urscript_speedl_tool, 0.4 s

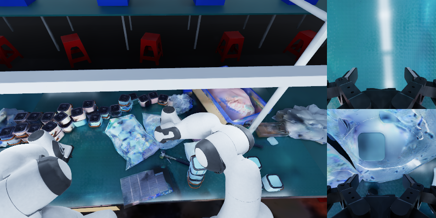R 32 1042 607, -2 100 -2, 100 2 4, 80. L -570 974 395, 1 100 0, -3 0 -100, 85. Camera 1114, 1 76 65, 100 -1 0

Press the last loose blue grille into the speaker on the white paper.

speedl(in_tool([0.000, 0.003, -0.002, 0.00, 0.00, 0.01]), a=5) # right
rq_move(16) # right
speedl(in_tool([0.000, 0.000, 0.000, 0.00, 0.00, 0.00]), a=5) # left
rq_move(1) # left
